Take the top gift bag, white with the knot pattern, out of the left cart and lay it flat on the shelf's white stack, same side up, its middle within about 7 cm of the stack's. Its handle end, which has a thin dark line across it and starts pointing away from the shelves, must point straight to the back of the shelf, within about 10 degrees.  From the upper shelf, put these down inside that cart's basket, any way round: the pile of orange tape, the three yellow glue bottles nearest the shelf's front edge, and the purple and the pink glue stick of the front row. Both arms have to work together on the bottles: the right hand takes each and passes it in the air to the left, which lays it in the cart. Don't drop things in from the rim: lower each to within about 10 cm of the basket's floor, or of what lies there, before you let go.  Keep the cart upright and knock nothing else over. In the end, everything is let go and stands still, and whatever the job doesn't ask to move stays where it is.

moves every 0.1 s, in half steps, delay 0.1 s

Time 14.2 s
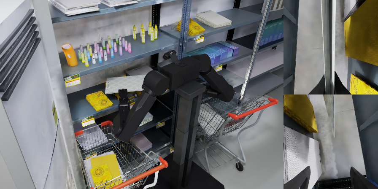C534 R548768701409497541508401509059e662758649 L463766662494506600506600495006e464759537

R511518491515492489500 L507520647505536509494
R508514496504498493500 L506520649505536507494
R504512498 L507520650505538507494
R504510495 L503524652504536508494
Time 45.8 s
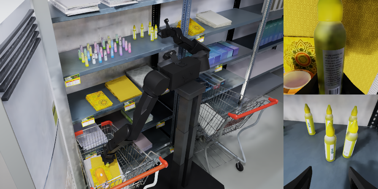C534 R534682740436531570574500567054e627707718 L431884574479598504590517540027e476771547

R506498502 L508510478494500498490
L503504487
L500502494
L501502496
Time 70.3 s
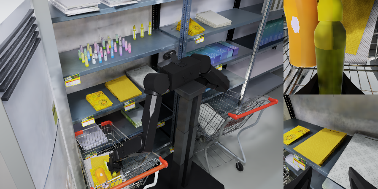C534 R538750693411520540541500591054e657751673 L449871539484599498590516540027e495762512

L504600485491496498490
L504588493493496496490
L500550494494498498490
L501520496494496495490
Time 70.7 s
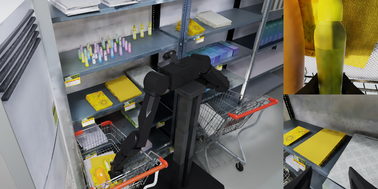C534 R538750693411520540541500591054e657752672 L449889537484599495590517540027e487770529

hold
hold
L490498512
L488498514
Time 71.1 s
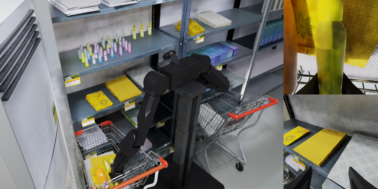C534 R538750693411520540541500591054e657752672 L451891535485599493590516541027e485771533

L488498514
L488498514
L494498508
hold
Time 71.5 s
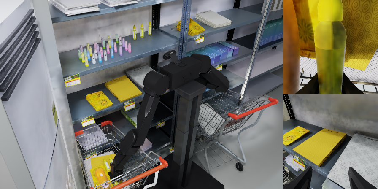C534 R538750693411520540541500591054e657752672 L450891537485599493590517541027e485771534

hold
hold
L501500498500502500515
L501500498500502500515
L503500500500500500514
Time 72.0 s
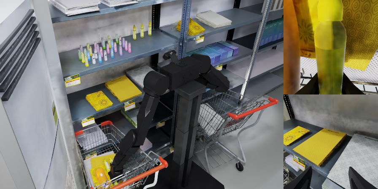C534 R538750693411520540541500591054e657752672 L450891537485599493590517540032e485771534

hold
hold
hold
hold
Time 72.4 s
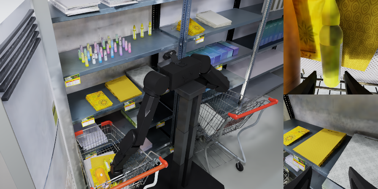C534 R538750693411520540541500591054e657752672 L449891537485599493590517540040e486771533

L504452498
L505444497
L501402496506504505500
L489370509507502504510
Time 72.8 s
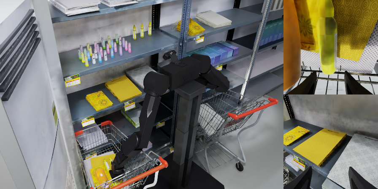C534 R538750693411520540541500591054e657752672 L453884535487599491590515541040e491768523

L481346529512506507510
L471340544519506508506
L469344555526508506500
L468350554526506506500
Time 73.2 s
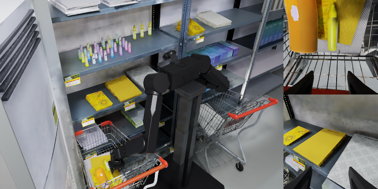C534 R538750693411520540541500591054e657752672 L452858539488599498590512542048e500756504

L469352547526506506500
L476356545525506505500
L478358542523506504500
L480360551525506505500
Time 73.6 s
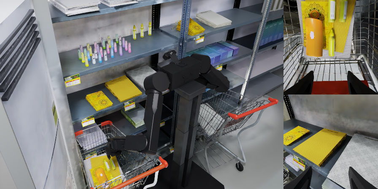C534 R538750693411520540541500591054e657752672 L448831548487598516591505542048e502744494

L483364554525508505500
L494370566527510505500
L497376568528510508500
L508384580531512510500
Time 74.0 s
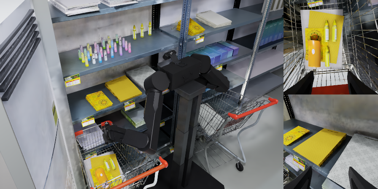C534 R538750693411520540541500591054e657752672 L446805560487593535592498539048e502736489

L515388588531514510500
L523392597533516507500
L522394605535516511500
L518392612538514514500
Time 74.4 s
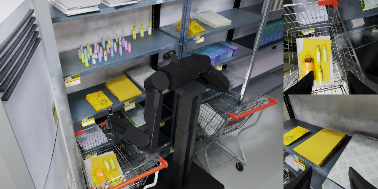C534 R538750693411520540541500591054e657752672 L450785577488583555595494530048e502736489

L520388616539516512500
L524390614541516511500
L525392613538518511500
L528392613538518511500
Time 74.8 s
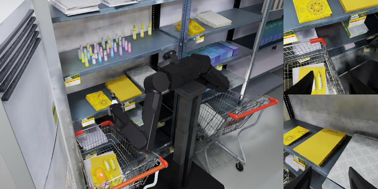C534 R538750693411520540541500591054e657752672 L454766597488565575598494521048e497742494

L530390611539518512500e439550564
L531388612539518509500
L530384611539516509500
L528382604536514510500
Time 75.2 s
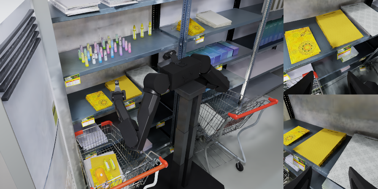C534 R538750693411520540541500591054e657752672 L458745619492544590599497510048e485751507

L526380597535512508500
L520378588529510506500
L517378579526508503500
L515372573525506505500e421508640
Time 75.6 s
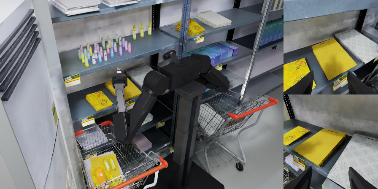C534 R538750693411520540541500591054e657752672 L461723637495525597600500505048e469757528

L513370568523504504500e425496651
L513374571520500504500
L509388573515494504500
L520424585504488501500
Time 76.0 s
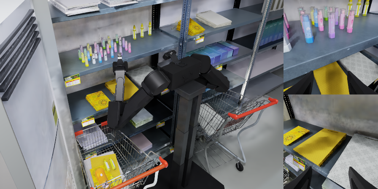C534 R538750693411520540541500591054e657752672 L462700650494513599600500506048e455755555

L524454596496482499500
L528480566494494498500
L513492532
L491504505
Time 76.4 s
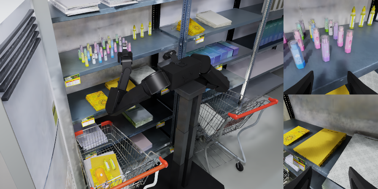C534 R538750693411520540541500591054e657752672 L467691663485513598599501515048e449749580

L486504504
L486504504
L488504505
L492504504
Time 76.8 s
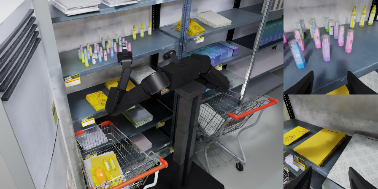C534 R538750693411520540541500591054e657752672 L466692664485513598599501515048e449749580

L496502502
hold
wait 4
L491504529
L481506557
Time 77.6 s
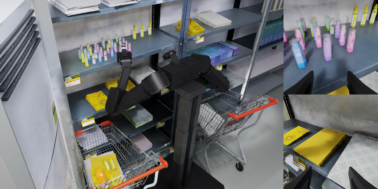C534 R538750693411520540541500591054e657752672 L465692664484514598599500516048e449749580

L481508557
L488504561
L487502565e499488536
L488506573e501486543
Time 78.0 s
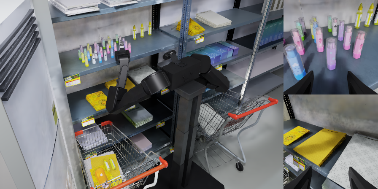C534 R538750693411520540541500591054e657752672 L461694675484514598599500516048e449748584

L488506571
L492504569
L495504561
L498500543
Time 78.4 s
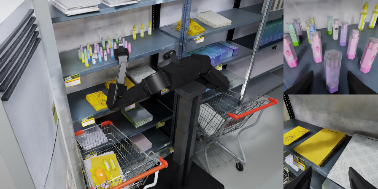C534 R538750693411520540541500591055e657752672 L459696687485515598599499516048e449747591

L500498521
L504492508
L506490505
L507490504
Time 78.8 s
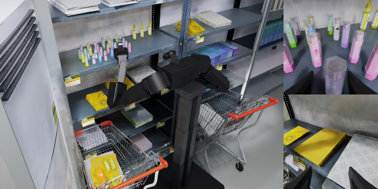C534 R538750693411520540541500591055e657752672 L458697691484516598599499516048e450746593

L507490504503500503460
L507490504503500503460
L507492504502502501464
L504494501502502501478
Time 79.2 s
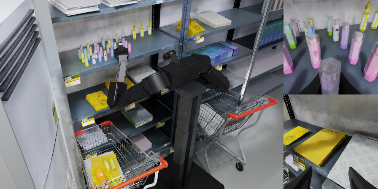C534 R538750693411520540541500591054e657752672 L458696691484515598599499516022e450746594

L500496500502500501478
L500500500500500500478
L502486494
L502468488
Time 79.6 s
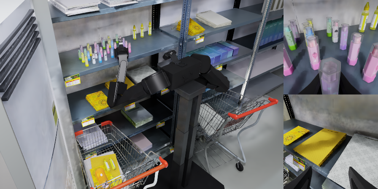C534 R538750693411520540541500591054e657752672 L458696691484515598599500516022e450745594

L504450483
L508448481
L509464484
L509480489
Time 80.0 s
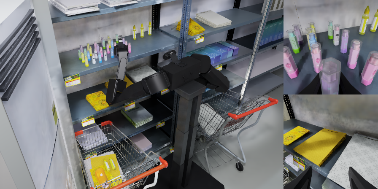C534 R538750693411520540541500591054e657752672 L458690690483516597599501517022e448742596

L506492492
L506494492
L506494492
L506494492
L505496494
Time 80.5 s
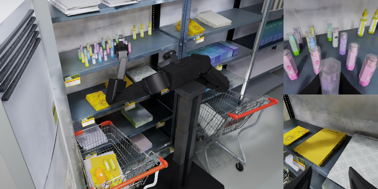C534 R538750693411520540541500591054e657752672 L459689689484515598599501516022e448741597

L503498497
hold
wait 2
L508502444503506500490
L514502389504510501490
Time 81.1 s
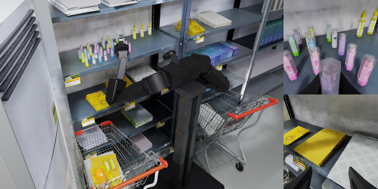C534 R538750693411520540541500591055e657752672 L460688688487514598599500514022e448742594

L510504352506508505490
L516510354506510502490
L513526370503508503490
L505552382496504505490
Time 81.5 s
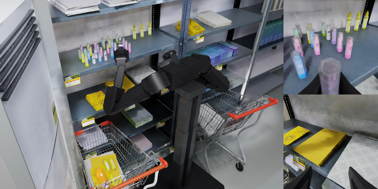C534 R538750693411520540541500591055e657752672 L463688662496511599600499505022e447747574

L490594406486498501490
L482616422480494499490
L483634431475494495490
L480634431476492498490
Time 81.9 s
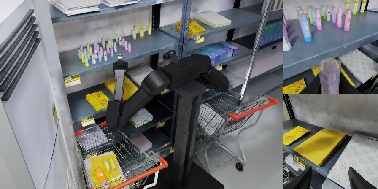C534 R538750693411520540541500591055e657752672 L462705644496518598600501504022e456754546

L481634426473492495490
L479632425471492494490
L475628421470490493490
L467632418466486490490
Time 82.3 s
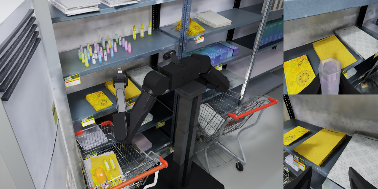C534 R538750693411520540541500591055e657752672 L461728630494533594600501506022e472755521

L465630411462482489490
L468628405461482488490
L473624402459482489490e574472437
L471624397458480488490e569474446
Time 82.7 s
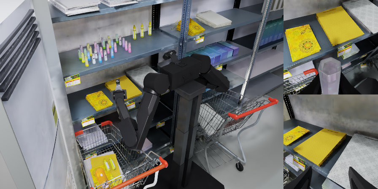C534 R538750693411520540541500591055e657752672 L458750614490554583599498513022e487750504

L475622396460478485490
L478624393459480487490
L479626391459480487490
L480624390459480484490
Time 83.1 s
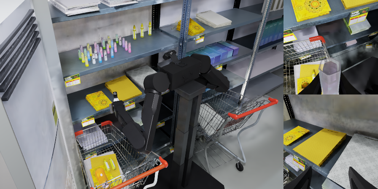C534 R538750693411520540541500591055e657752672 L455771595485574565597497524022e497744495

L483624389459480484490
L485626388459480487490
L494632395462482486490
L503638400462486486490
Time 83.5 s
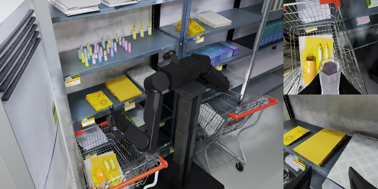C534 R538750693411520540541500591055e657752672 L450791577483589543593500536022e502741492

L509642411466488487490
L513646417469490490490
L517652430472492490490
L515652442475492492490
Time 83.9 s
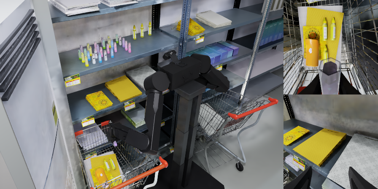C534 R538750693411520540541500591055e657752672 L451815562485596523591504541022e503743493

L512650455480494496490
L520654454481496495490
L524658452480496493490
L523656451478496495490
